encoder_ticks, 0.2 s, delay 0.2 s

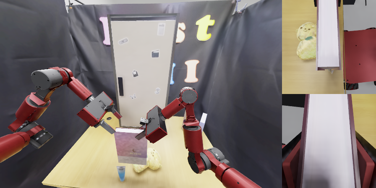R joints 160 -104 -99 -89 55 125 -22, 428 9 385, 6 66 -74, 100 -9 0, 29. L joints -157 -76 135 -115 -86 94 5, 439 120 445, -6 -63 -77, -100 8 0, 92. Torso joints 565. Base. Camera 82 2 755, 91 0 -41, 0 -100 1
3869,868,922,1040,2673,3469,1794,29,266,1181,3589,743,1073,3117,2101,92,565,0,0,2048

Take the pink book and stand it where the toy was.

3869,868,922,1040,2673,3469,1794,0,275,1181,3592,739,1081,3114,2101,65,565,0,0,2048
